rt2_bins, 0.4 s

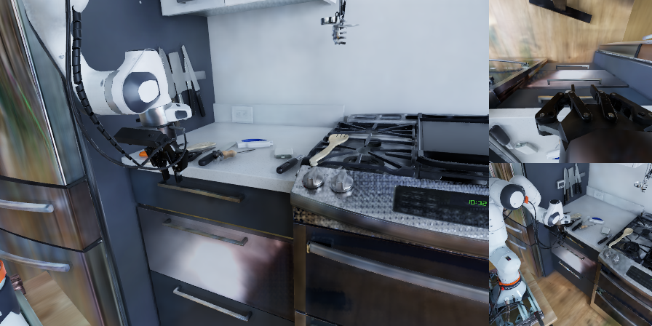R 470 200 9, 13 5 -99, -25 97 2, 43. Camera 39 -502 318, 68 65 -33, 68 -73 -6

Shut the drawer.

1 128 128 128 128 128 128 129
